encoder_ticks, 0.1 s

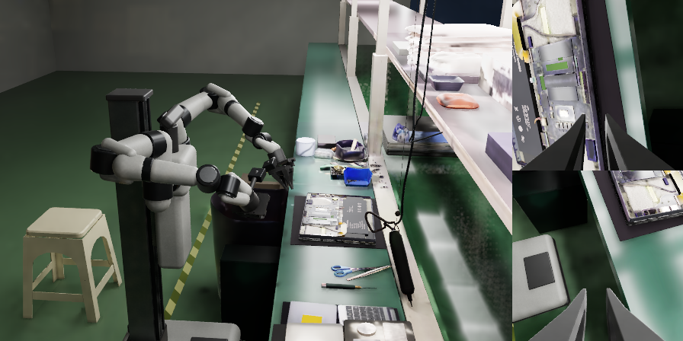R joints -93 106 -82 -118 51 6 -68, 357 -265 146, 26 66 -70, 95 -31 6, 16. L joints -97 66 -81 -132 27 31 -37, 432 52 110, 40 -36 -84, -85 19 -48, 16. Torso joints 400. Base. Camera 482 -1760 832, -9 94 -34, 100 9 0
989,3249,1110,711,2632,2113,1279,16,946,2799,1125,550,2356,2402,1623,16,400,0,0,2048

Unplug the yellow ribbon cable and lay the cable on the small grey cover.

995,3261,1107,729,2664,2086,1251,16,934,2716,1149,588,2400,2500,1579,16,400,0,0,2047
